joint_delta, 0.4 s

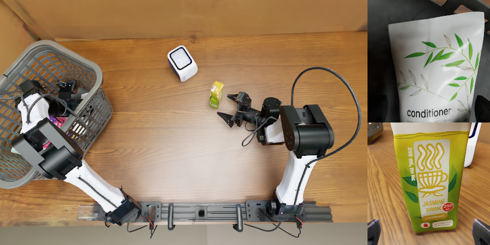R joints 1 126 38 64 -55 -18, 398 -101 40, 50 84 -21, 86 -51 -2, 85. L joints 40 127 98 -54 24 41, 393 475 52, 35 -25 -90, -13 -97 22, 75. Camera 28 35 899, 33 3 -94, -1 -100 -4

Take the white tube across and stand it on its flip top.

R472443475460456470501 L495500499501497492481
